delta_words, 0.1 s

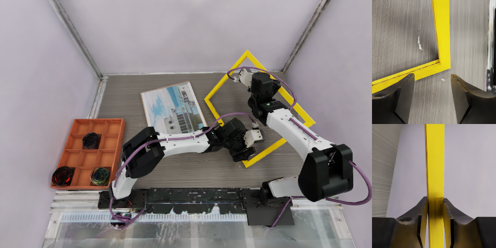R 353 592 529, 48 27 84, 31 -94 13, 20. L 236 761 292, 81 59 0, 9 -11 -99, 51. Camera 859, -2 87 50, 100 2 0

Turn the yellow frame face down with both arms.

R left 4 up 3 away 4 tipaway 2 ccw 1 tipleft 2 close 20 L close 1
